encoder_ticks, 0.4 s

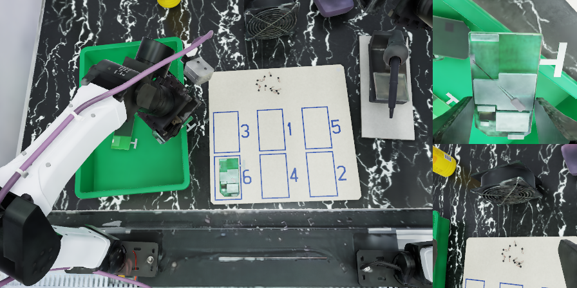R joints 9 81 81 -23 -11 28, 418 -190 331, 87 33 -38, 11 -86 -49, 88. L joints -23 88 67 -52 6 21, 276 182 116, 22 -21 -95, -70 -71 -1, 43. Camera 3 11 850, 29 9 -95, 4 -100 -8
2146,2973,2973,1785,1922,2366,88,1787,3054,2814,1455,2120,2284,43

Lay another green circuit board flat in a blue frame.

2146,2973,2973,1785,1922,2366,88,1655,3161,2921,1482,1984,1869,30
